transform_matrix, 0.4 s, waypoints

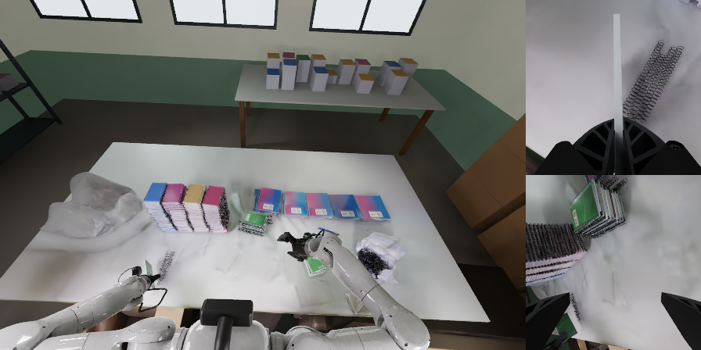R 410 -188 226, 36 61 -71, -36 -61 -71, 88. L 282 448 92, 45 19 -87, 49 -87 6, 6. Camera -57 -70 1206, 69 0 -72, 3 -100 3
right matrix: 0.861 -0.361 0.358 0.410 -0.509 -0.610 0.608 -0.188 -0.001 -0.705 -0.709 0.226; gripper: 0.088
left matrix: 0.750 0.487 0.449 0.282 0.450 -0.872 0.194 0.448 0.485 0.057 -0.872 0.092; gripper: 0.006

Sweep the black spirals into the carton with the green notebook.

right matrix: 0.861 -0.362 0.358 0.410 -0.509 -0.610 0.608 -0.187 -0.001 -0.705 -0.709 0.226; gripper: 0.090
left matrix: 0.869 0.048 0.493 0.326 0.080 -0.996 -0.043 0.401 0.488 0.077 -0.869 0.089; gripper: 0.003
